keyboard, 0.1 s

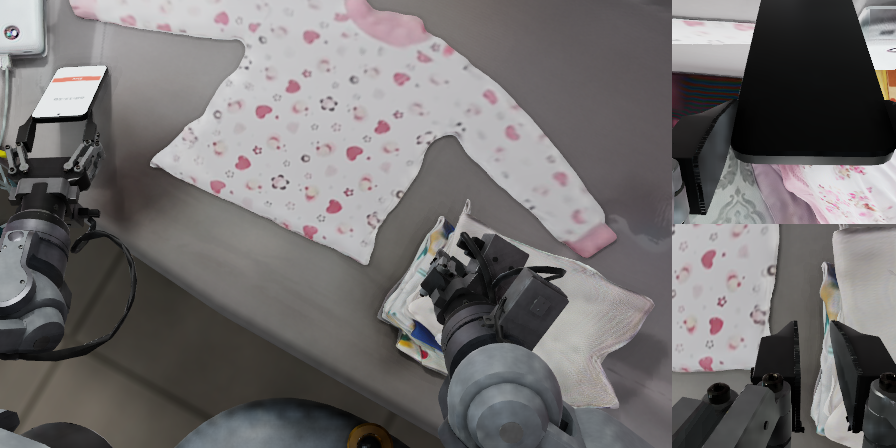R 127 995 176, -5 83 56, 83 35 -44, 17. L -344 1053 367, -3 42 91, -100 0 -4, 70. Camera 1149, 0 98 21, 100 0 0

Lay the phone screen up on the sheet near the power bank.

L> d1 f2 s3 k2 x6
